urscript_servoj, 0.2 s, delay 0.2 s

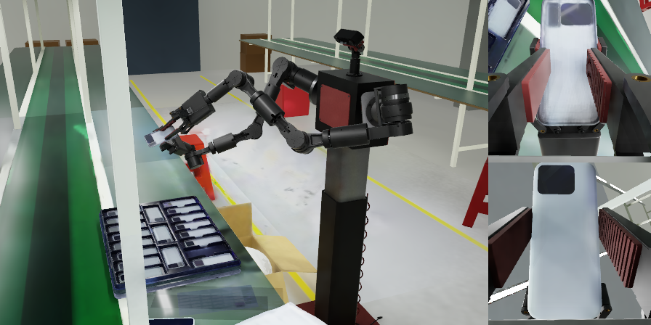R joints -54 99 143 -46 102 81 10, 728 -99 329, 50 76 42, -32 61 -72, 54. L joints 3 106 -75 -52 -7 77 -95, 704 -87 350, 66 -42 -62, 30 -61 73, 31. Camera 1025 1675 871, -32 -88 -34, -94 34 0
servoj([-0.9424, 1.7348, 2.4987, -0.7965, 1.7831, 1.4068, 0.1671]) # right
rq_move(95) # right
servoj([0.0500, 1.8543, -1.3152, -0.9094, -0.1267, 1.3473, -1.6628]) # left
rq_move(162) # left

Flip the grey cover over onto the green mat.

servoj([-0.9424, 1.7348, 2.4980, -0.7965, 1.7868, 1.4047, 0.1683]) # right
rq_move(113) # right
servoj([0.0510, 1.8543, -1.3152, -0.9094, -0.1267, 1.3509, -1.6628]) # left
rq_move(184) # left
